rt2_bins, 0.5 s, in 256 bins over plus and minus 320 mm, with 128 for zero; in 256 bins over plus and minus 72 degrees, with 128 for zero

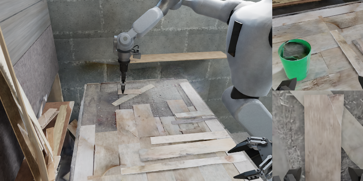R 586 -256 16, 6 1 -100, 3 100 1, 71. L 276 450 155, 79 -21 -58, -24 -97 3, 90. Camera 581 867 639, -6 -87 -49, -100 6 1

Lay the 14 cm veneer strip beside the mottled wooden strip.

0 128 128 124 128 128 128 53 128 128 128 128 128 128 0
